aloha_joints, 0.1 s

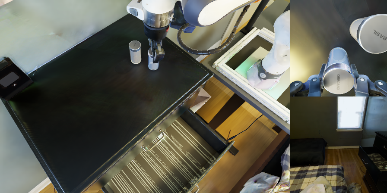R joints -22 6 -10 -98 2 106 -4, 516 -315 68, 1 0 -100, -49 -87 0, 44. Camera 831 -2 616, -29 -34 -89, -75 66 -1
[-0.382, 0.112, -0.180, -1.711, 0.029, 1.852, -0.067, 0.50]

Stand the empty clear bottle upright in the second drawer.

[-0.382, 0.113, -0.182, -1.614, 0.024, 1.749, -0.063, 0.05]
